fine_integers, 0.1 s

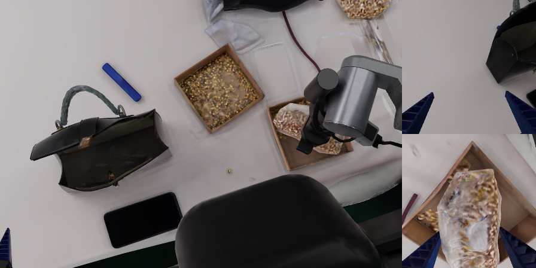R 244 -267 46, -3 -3 -100, -71 71 0, 81. L 240 408 198, 74 -33 -59, -40 -92 2, 103. Camera 140 18 1096, 15 -5 -99, -32 -95 0
24416,-26713,4593,11826,-28630,297,8076,23958,40804,19809,25820,-5233,13130,10340

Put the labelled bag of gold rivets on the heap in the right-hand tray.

24121,-26947,3830,11835,-28592,295,3957,23958,40804,19809,25820,-5233,13130,10340
